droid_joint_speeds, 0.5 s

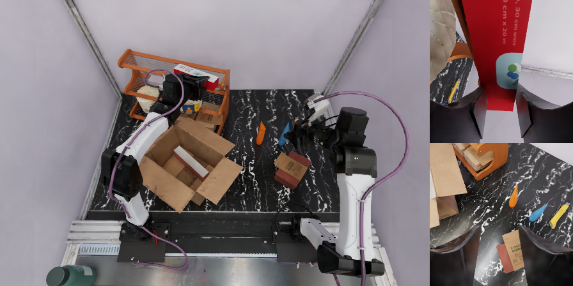R joints -6 59 81 -54 -36 -20, 263 -238 352, 75 52 -42, 57 -82 1, 49. L joints -21 103 91 -3 2 -89, 513 65 326, 89 -38 -25, 23 -10 97, 37. Camera -159 2 975, 51 3 -86, 1 -100 -2

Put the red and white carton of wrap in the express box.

[0.00, 0.00, 0.00, 0.00, 0.00, 0.00, 0.45, -0.05, -0.31, -0.08, -0.61, -0.05, -0.04, 1.00]
